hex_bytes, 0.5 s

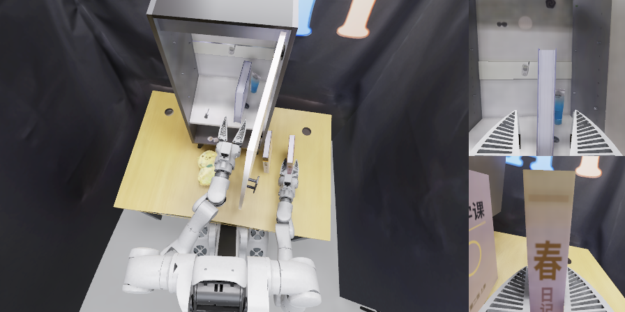R 324 1291 477, 23 26 94, 96 -21 -18, 48. L 13 945 533, 21 2 98, 98 0 -21, 74. Camera 1420, 1 93 37, 100 -1 0

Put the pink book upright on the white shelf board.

9558D077E85A7F8977F658008008007F780C7FD5FB
